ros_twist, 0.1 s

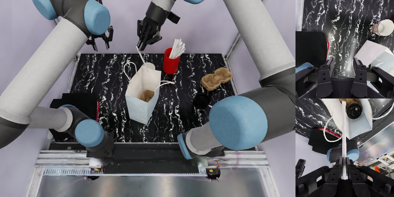R 261 62 479, -34 46 -82, -80 -60 0, 6. L 317 241 430, 0 0 -100, 21 -98 0, 40. Camera -263 40 941, 52 0 -86, -1 -100 0

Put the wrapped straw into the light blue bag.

right_twist: {linear: {x: -0.002, y: 0.003, z: -0.233}, angular: {x: 0.00, y: 0.00, z: 0.00}}
right_gripper: {position: 0.006}
left_twist: {linear: {x: 0.000, y: 0.000, z: 0.000}, angular: {x: 0.00, y: 0.00, z: 0.00}}
left_gripper: {position: 0.040}
